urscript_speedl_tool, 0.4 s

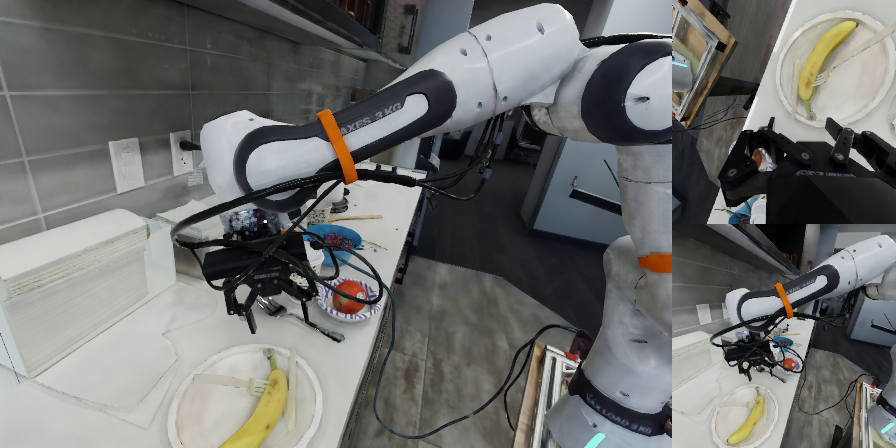R -49 393 437, 30 94 -12, -95 29 -12, 88. Camera 484, 5 40 91, 99 -11 0

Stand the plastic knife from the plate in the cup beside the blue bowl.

speedl(in_tool([0.000, -0.001, 0.000, -0.01, 0.00, 0.00]), a=5)
rq_move(1)
